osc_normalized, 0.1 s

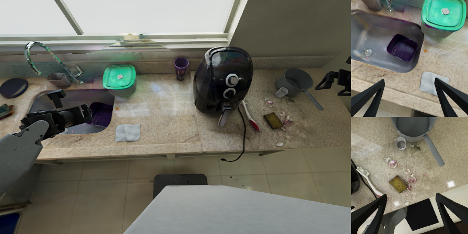R 498 -621 260, 19 -7 -98, -37 -93 0, 89. L 412 466 212, 55 17 -82, 30 -96 0, 89. Base. Head 0 65. Camera 164 61 736, 41 -2 -91, -1 -100 1

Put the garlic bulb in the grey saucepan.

[0.000, 0.000, 0.000, 0.000, 0.000, 0.000, -0.97, 0.000, 0.000, 0.000, 0.000, 0.000, 0.000, -0.98, 0.028, 0.009, 0.000, 0.000, 0.000]
